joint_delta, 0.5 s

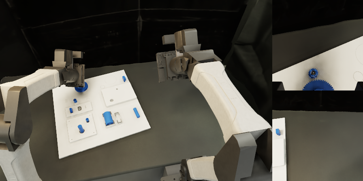R joints 0 73 70 -42 0 0, 331 -252 204, 71 0 -71, 0 -100 0, 74. L joints -14 113 82 -14 0 0, 486 124 68, 68 -18 -72, -25 -97 0, 30. Camera -123 -30 716, 63 -12 -77, -18 -98 0

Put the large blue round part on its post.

L504504475542502504470
